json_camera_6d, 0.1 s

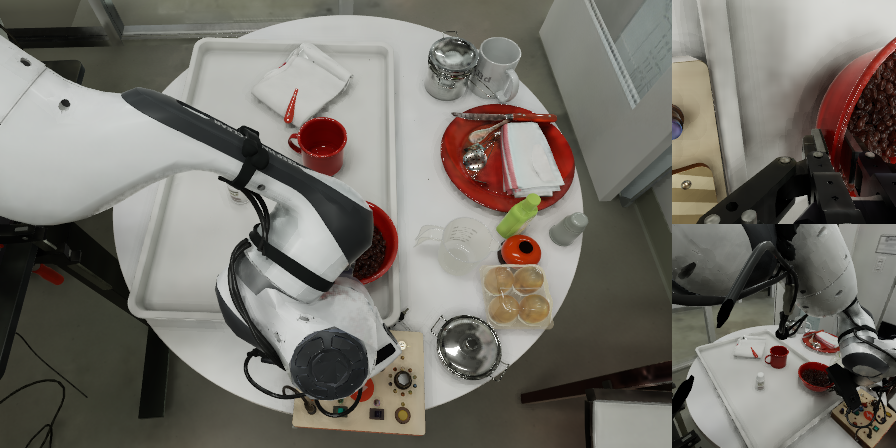R 16 94 730, 6 -9 99, 9 -99 -9, 12. Camera 741, -1 -45 -89
{"arm": {"position": [0.016, 0.094, 0.730], "rotation": [-0.994, -0.093, 0.051, 0.088, -0.992, -0.094], "gripper": 0.012}}

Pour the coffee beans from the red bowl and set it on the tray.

{"arm": {"position": [0.015, 0.094, 0.728], "rotation": [-0.994, -0.092, 0.051, 0.087, -0.992, -0.093], "gripper": 0.000}}
